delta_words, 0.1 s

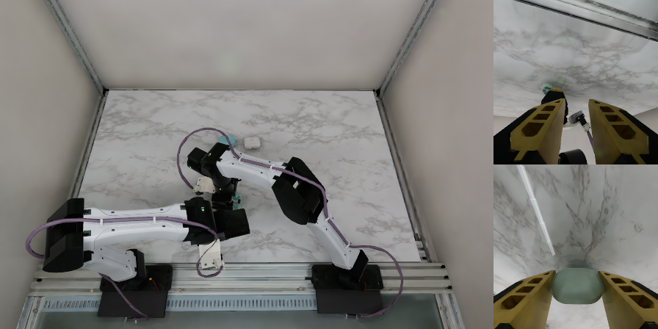R -48 929 409, 9 100 -2, 12 0 99, 59. L -96 844 277, -6 94 33, -98 1 -21, 31. Camera 956, 1 86 50, 100 -1 0

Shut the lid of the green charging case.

R up 5 away 1 tipaway 0 close 6 L right 0
